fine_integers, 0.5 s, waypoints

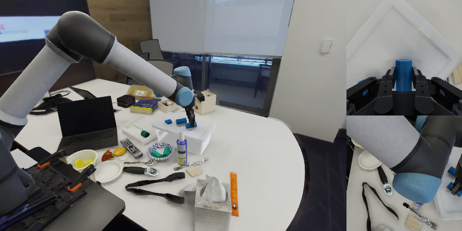R 728 -270 159, 10 -13 -99, -75 -66 1, 27. Camera -47 -660 653, 74 49 -46, 53 -85 -4
72788,-27049,15853,27829,-12646,2293,2708

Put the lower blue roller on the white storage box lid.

72665,-27080,15276,27808,-12667,2286,0
